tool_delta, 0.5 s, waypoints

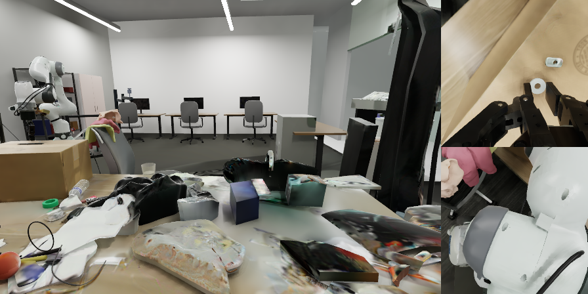R -1167 258 1396, 4 100 -8, 74 -9 -67, 18. Camera 540, 0 22 98, 100 0 0

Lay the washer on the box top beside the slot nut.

R502501499500500500482
